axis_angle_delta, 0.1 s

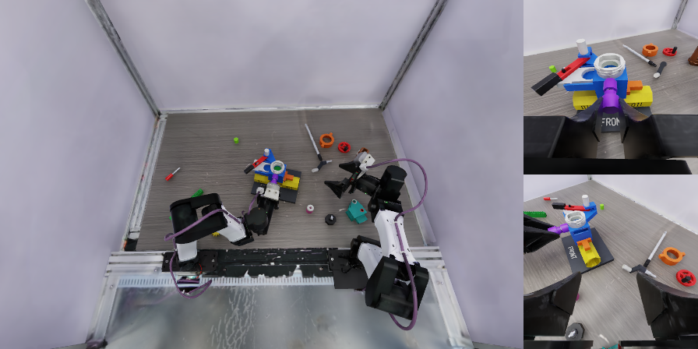R 267 -232 176, 65 75 -14, 76 -66 2, 88. L 253 -8 123, 96 -28 2, -28 -96 -5, 24. Camera -164 11 956, 49 2 -87, -1 -100 -3

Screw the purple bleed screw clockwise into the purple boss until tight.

right gripper: 8.9
left position: 0.3 0.4 -0.1; rotation: 0.96 -0.26 0.05 27.5; gripper: 0.0
